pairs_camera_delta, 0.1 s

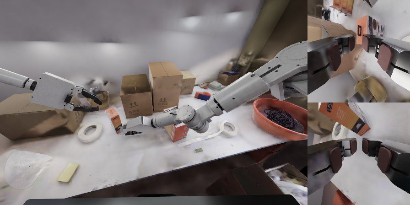R -189 193 663, -68 35 65, 73 34 59, 25. L -343 21 656, 72 33 60, -50 85 13, 31. Base. Camera 638, -2 -79 -62

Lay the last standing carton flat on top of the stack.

R: position x=+0 y=+0 z=+0 grip=-1 | L: position x=+0 y=+0 z=+0 grip=+7 | base forward=+0 left=+0 turn_left=+0.0
